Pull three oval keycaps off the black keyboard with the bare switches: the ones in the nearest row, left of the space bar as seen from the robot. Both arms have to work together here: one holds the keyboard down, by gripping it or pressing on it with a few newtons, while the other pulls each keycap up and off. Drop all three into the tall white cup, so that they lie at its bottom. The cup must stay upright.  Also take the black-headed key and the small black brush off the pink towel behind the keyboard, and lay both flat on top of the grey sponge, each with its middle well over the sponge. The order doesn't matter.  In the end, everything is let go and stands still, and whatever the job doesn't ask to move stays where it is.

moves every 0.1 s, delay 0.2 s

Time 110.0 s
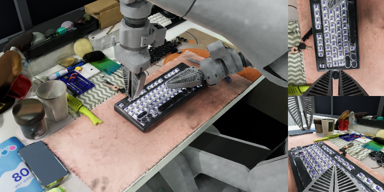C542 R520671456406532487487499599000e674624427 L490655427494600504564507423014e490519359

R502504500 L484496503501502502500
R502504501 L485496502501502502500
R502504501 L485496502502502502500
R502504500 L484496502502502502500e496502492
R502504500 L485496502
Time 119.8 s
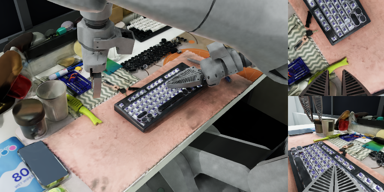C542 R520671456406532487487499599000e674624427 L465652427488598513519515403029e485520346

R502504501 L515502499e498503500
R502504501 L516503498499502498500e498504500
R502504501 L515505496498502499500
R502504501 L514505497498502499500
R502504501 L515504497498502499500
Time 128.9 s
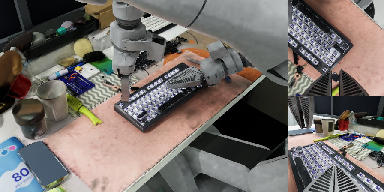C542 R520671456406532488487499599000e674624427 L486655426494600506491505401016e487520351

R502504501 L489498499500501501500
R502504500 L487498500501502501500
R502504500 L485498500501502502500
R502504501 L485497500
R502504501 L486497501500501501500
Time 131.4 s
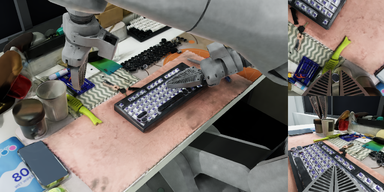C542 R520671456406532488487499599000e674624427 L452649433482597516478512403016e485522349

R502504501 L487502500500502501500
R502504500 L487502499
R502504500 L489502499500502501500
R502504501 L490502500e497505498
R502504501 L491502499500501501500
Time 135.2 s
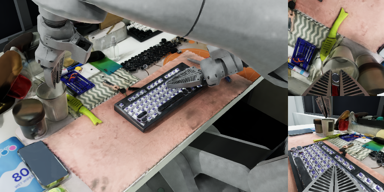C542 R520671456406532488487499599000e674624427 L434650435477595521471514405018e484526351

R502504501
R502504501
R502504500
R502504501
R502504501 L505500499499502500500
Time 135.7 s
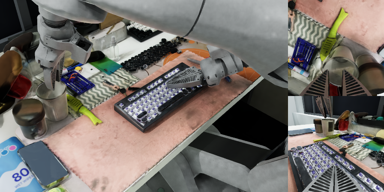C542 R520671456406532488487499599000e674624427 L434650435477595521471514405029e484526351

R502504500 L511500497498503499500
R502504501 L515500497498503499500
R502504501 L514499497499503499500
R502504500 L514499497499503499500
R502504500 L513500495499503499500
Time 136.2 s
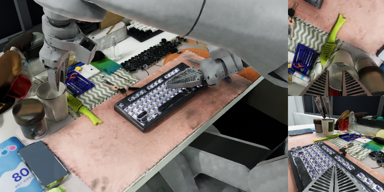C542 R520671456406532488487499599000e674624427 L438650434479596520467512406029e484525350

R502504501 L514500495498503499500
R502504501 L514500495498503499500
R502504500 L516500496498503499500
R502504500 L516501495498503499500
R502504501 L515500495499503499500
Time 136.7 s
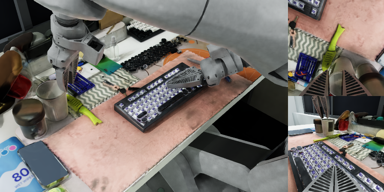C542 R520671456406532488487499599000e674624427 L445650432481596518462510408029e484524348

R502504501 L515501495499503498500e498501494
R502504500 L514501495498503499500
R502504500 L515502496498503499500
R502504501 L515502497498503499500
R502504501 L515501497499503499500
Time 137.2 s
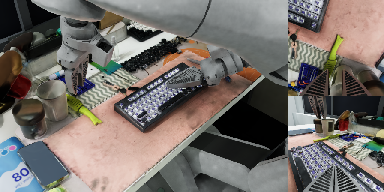C542 R520671456406532488487499599000e674624427 L452650430484597516458508410029e484523347

R502504501 L516500497499504498500
R502504500 L515501496498503498500
R502504500 L511501496
R502504501 L513502497499502499500e499502497
R502504501 L515502496499503499500
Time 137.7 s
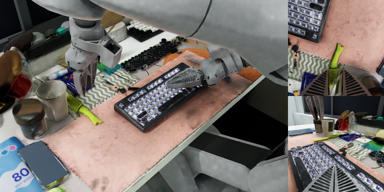C542 R520671456406532488487499599000e674624427 L459651429487598515453507412029e484522346

R502504501 L515504496498503499500
R502504500 L514504496498503499500
R502504500 L516504497498503498500
R502504501 L517503496498504498500
R502504501 L518503496499504498500
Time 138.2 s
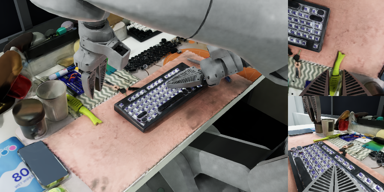C542 R520671456406532488487499599000e674624427 L465652427489599513449505414029e484523346

R502504500 L514502497
R502504501 L512502498499502499500
R502504501 L512503497498503499500
R502504500 L515504496498503499500
R502504501 L517505495498503499500
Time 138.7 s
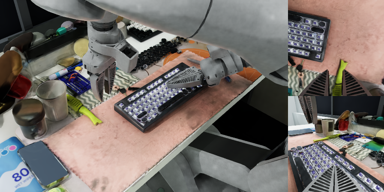C542 R520671456406532488487499599000e674624427 L472653425492599511444505417029e484522346

R502504501 L517505496498503498500
R502504500 L516505496498503498500e498505501
R502504500 L517505495498503498500e498505500
R502504501 L513505495
R502504501 L512504496499502499500
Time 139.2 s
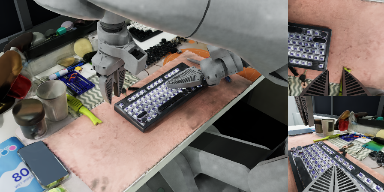C542 R520671456406532488487499599000e674624427 L479655424494599509440503420029e484523347

R502504501 L514504497499503499500
R502504501 L515504497498503499500
R502504500 L515504497498503499500
R502504501 L516504496498503499500
R502504501 L517504496498503498500
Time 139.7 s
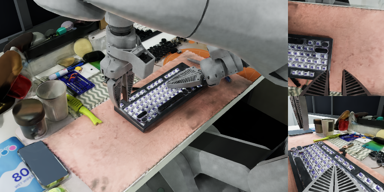C542 R520671456406532488487499599000e674624427 L485657422496600506436502423029e484524348

R502504500 L517504497499503498500
R502504500 L514503497499503499500
R502504501 L513505498499502499500
R502504501 L513507498499502499500
R502504501 L513508498499502499500
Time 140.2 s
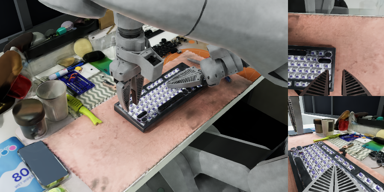C542 R520671456406532488487499599000e674624427 L492659420498600504432501427029e485524350

R502504500 L512507498499502499500
R502504500 L511506499499502499500
R502504501 L510506499
R502504501 L509505499499502499500
R502504501 L508505499
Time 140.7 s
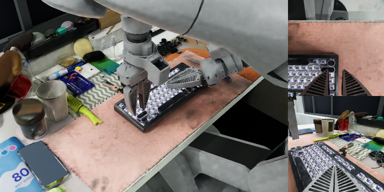C542 R520671456406532488487499599000e674624427 L497662419500600502430501429029e485525352

R502504501 L507505499
R502504500 L507504499500501499500
R502504500 L505505500
R502504501 L504505500
R502504501 L503505500
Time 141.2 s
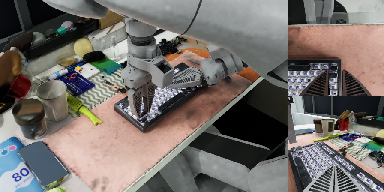C542 R520671456406532488487499599000e674624427 L500664418501600501428501430029e485526353

R502504501 L503505500
R502504501 L503506500
R502504500 L503506500
R502504501 L502506499
R502504501 L502506499
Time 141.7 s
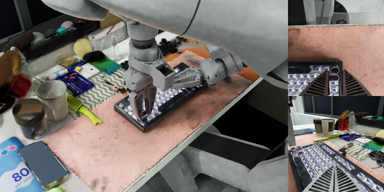C542 R520671456406532488487499599000e674624427 L501666418501600501428501431029e485527354

R502504501 L503506499
R502504501 L503506498
R502504500 L502507498
R502504501 L502505499
R502504501 L501503499
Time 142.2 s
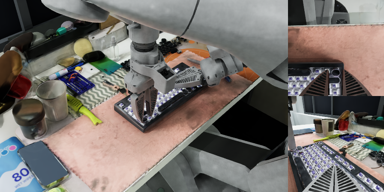C542 R520671456406532488487499599000e674624427 L502668418501600501428501431029e484528355

R502504500 L501502499
R502504500 L501502499
R502504501
R502504501
R502504501
R502504500
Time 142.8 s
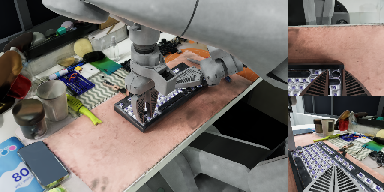C542 R520671456406532488487499599000e674624427 L502669418501600501428501431029e484529356

R502504501
R502504501
R502504500
R502504500
R502504501
R502504501
R502504501500500499505 L500503500
R502504501 L500506500
R502504500 L499507500
R502504500 L498507500
R502504501 L499504500500500501495
R502504501 L499501500500500501495
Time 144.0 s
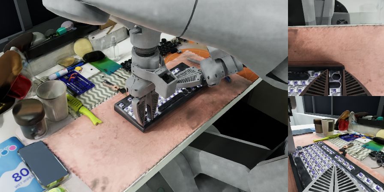C542 R520671456406532488487500599000e674624427 L503672417501600501428501431029e484530356

R502504501 L499500500500500500490
R502504500 L499500500500500500490
R502504500 L499499501500500500490
R502504501 L500499501500500500491
R502504501 L500499501500500500495
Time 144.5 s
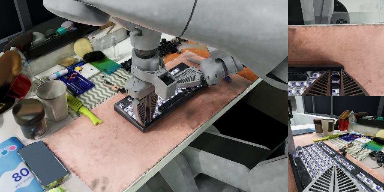C542 R520671456406532488487500599000e674624427 L502673417500600501428501431018e484530357

R502504500 L500499501500500500495
R502504500 L500497501500500500495
R502504501 L500494501500500500505
R502504501 L500490501
R502504501 L500486501
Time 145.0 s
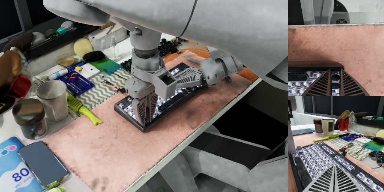C542 R520671456406532488487500599000e674624427 L502672417501600501428501431018e484530357

R502504500 L498484501
R502504500 L498484501
R502504501 L498484501
R502504501 L497484501
R502504500 L496484501
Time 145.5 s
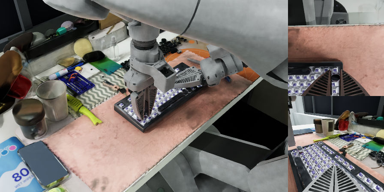C542 R520671456406532488487500599000e674624427 L501666418500600501428501431018e485527355

R502504500 L497488500
R501503501500500497500 L494491501
R501501501500501495500 L490492502501499501500
R501500501499502495500 L488492503
R501498501499502496500 L487493503501498501500
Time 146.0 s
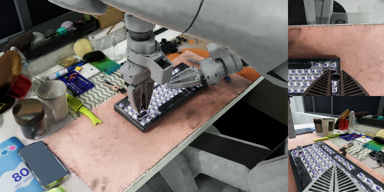C542 R520671456407534488487499599000e674624427 L499660418500600501428501431018e485524352

R500497501499502496500 L486493502502498501500
R499496502499502496500 L486492502
R499494503499502496500 L486493501501499502500
R499494503 L490496501
R497493503500502498500 L489497501
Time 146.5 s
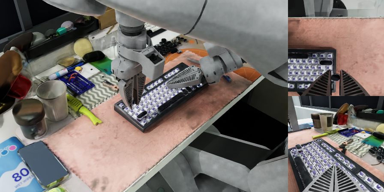C542 R521671456410541490489502599000e674623429 L492657420498600504430501429018e485523349

R496491504500502497500 L485498501501499501500
R495489504500502496500 L485498501502499502500
R495489505500503496500 L485498501
R495489504500502497500 L485497502501498501500
R494489503499502497500 L485497502
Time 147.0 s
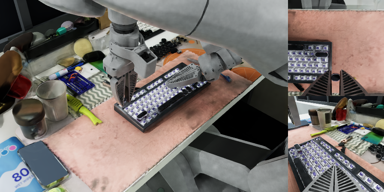C542 R520670456413548492492503600000e673622432 L486655421496600505431501428018e485523348

R494490503499503497500 L485497501501499501500
R495490503500502498500 L488498501
R494490502500501498500 L489498501501499501500
R494491503500502497500 L487498501502499502500
R493491501500502497500 L485498502
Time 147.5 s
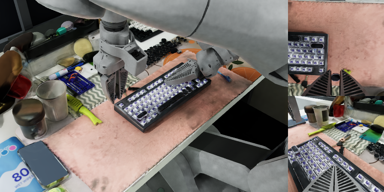C542 R519668457416554494495504600000e668623434 L480654422494600507432501426018e484523347

R493491499499502496500 L485498502501498501500
R493491500499502496500 L485498501501498502500
R492491500499502497500 L486498501
R493492499499502497500 L485498502501499501500
R494493498500501498500 L489499501e497504496
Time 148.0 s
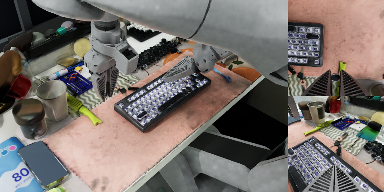C542 R517667458421561497500504600000e661625437 L472653424491599509434501425018e484523346

R493493498500501497531 L490499501501499501500e497505495
R493494498499501496531 L487500500
R492493499499501497519e480497511 L485499501501498501500
R492494500499502497500e482496512 L486499502502499502500
R493494502500502496500 L486498503
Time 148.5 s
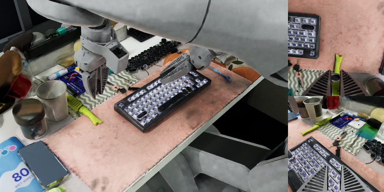C542 R515665458425567499503505600029e651626439 L466651425489599511435502424018e483524345

R493493501500501496500 L485498503502498501500
R492493499499501496500 L486498503
R493494499e485494510 L489499502
R492494499500501498500e488493511 L489499502501499501500
R494496505501502497500 L488500502501499502500
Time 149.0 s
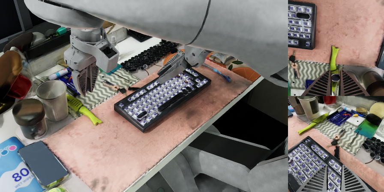C542 R513665458431572500506506600030e640625442 L458650426487598514437502422018e483525345

R492495501500502496500 L486500503
R492496499499502496500 L485499504502499502500
R492494505500502497500 L486499503e498505498
R493495503500502496500e486487515 L486499503501498501500
R493495501500502496500e485486515 L486502499501498501500
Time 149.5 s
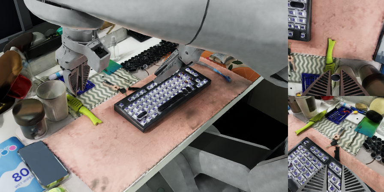C542 R511665458437577502510505599030e633621447 L452650428484597516438502422018e483525345

R492493506 L489501500
R492494504500502498500 L489500502501499501500
R493496500499502496500 L487500502
R492497498499501496500e485484514 L487501503501499501500
R492496502500501496500e488481517 L487501503501499501500
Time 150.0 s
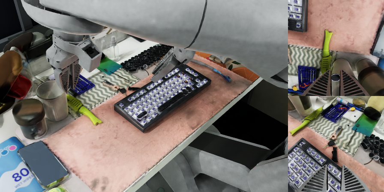C542 R509665459443582504514505599030e626617451 L445649429482597517440503420018e482527346

R491493509501503496500 L486501503501499502500
R491493506500503497500 L486500502501499502500
R491494500499502497500e487481513 L486500503
R494496500e496481516 L491500502501500501500
R491492509501504497500 L492501502501500501500e498504499
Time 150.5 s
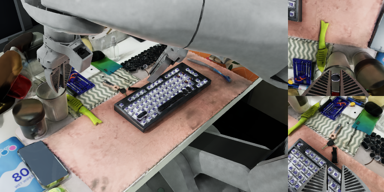C542 R506666458450587504516504599030e618610456 L438650430479596519442503419018e482528347

R490496504499504493500 L489501503502499501500
R486495502499504492500e468471508 L486502501
R486494502500503493500e473469509 L488501500501499501500
R483491508500505493500 L494501501
R483495505499505490500
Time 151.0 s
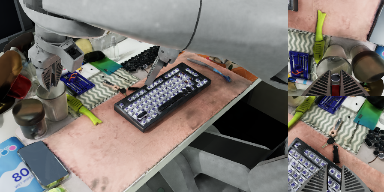C542 R504668458462592505521503598030e608600459 L432649431477595521443504418018e482530348

R483496502500505490500e458464491
R484496500500503495500
R483495501
R489501501500501499500
R492503500e489483498
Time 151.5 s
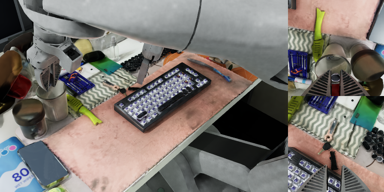C542 R498668460475597507528500596030e592586457 L431650432477595521443504418018e482530348

R491502499e491481501
R488495502500501500500
R491496500
R494500499
R496502500e499490504
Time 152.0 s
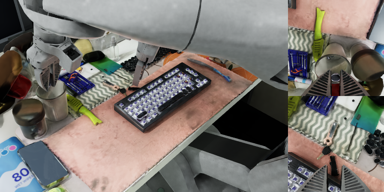C542 R495671461478597507529500596030e588581455 L431650432477595521443504418018e482530348

R496503500e500488505
R491496501
R492498498
R494501498
R495502500
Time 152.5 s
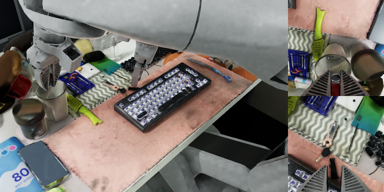C542 R494672461479597507529499596030e586578455 L431650432477595521443504418018e482530348

R496502500
R496503500e498495500
R496503500e498495500
R492498499
R493500498
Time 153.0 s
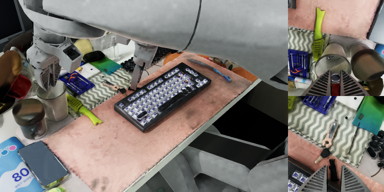C542 R493675462479597508529499596030e584578453 L431650432477595521443504418018e482530348

R495500500
R497499499
hold
hold
hold
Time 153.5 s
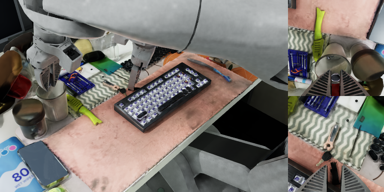C542 R491675461478597507529499596030e583577452 L431650432477595521443504418018e482530348

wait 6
R499504499 L500500500500500500514
R498508498 L500500500500500500512
R499509498 L500500500500500500508
R500508499
R500505500 L502494499
R500504500 L504488499
